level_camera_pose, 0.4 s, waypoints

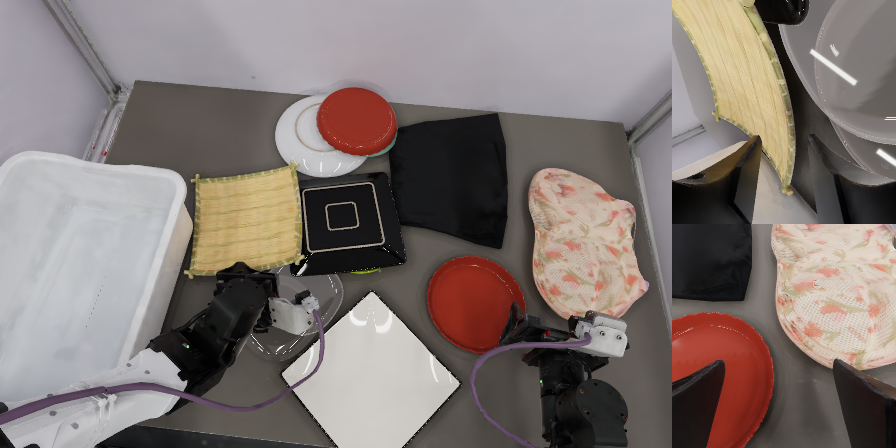R 341 690 154, 23 20 95, 97 2 -24, 89. L -156 723 227, 18 65 74, 6 74 -67, 40. Camera 770, 0 91 41, 100 -1 0
R585672288523520595597502476089 L461681307518565574506574433040

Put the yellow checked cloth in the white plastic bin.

R585672289 L461684311519565574506574433040
